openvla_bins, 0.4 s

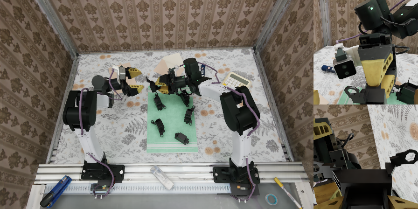R 9 -91 948, -96 14 26, 29 64 71, 31. L -79 -117 912, 98 -19 -5, 14 84 -52, 77. Camera 943, -5 -48 -88

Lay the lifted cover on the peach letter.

123 120 134 135 88 128 0 133 127 128 116 131 127 210
